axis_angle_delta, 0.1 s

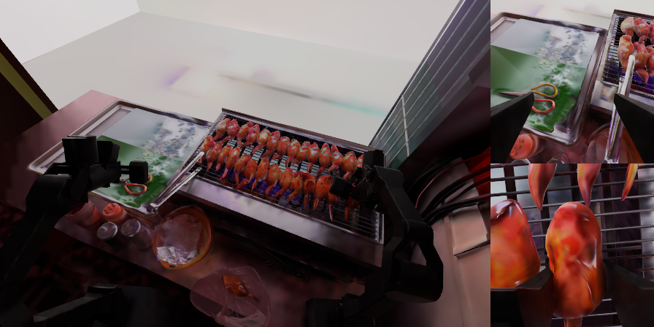R 369 -422 219, 28 -13 -95, -41 -91 0, 40. L 351 333 384, 77 -1 -64, -2 -100 -1, 86. Camera -46 -51 914, 63 3 -78, 6 -100 0

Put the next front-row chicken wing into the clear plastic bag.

right position: 0.0 0.0 0.5; gripper: 3.3
left position: 0.0 0.0 0.0; gripper: 8.6
